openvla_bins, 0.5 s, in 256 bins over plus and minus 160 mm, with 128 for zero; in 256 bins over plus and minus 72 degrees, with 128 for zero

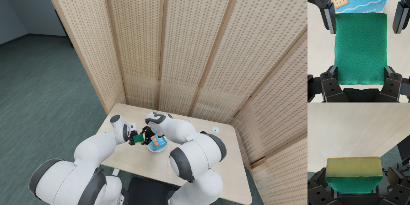R -102 303 1021, -69 61 40, 21 69 -69, 85. L -167 307 1014, 24 63 74, 20 71 -67, 59. Camera 1129, 2 -69 -72

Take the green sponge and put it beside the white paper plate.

128 128 128 128 128 128 255 128 128 128 128 128 128 57
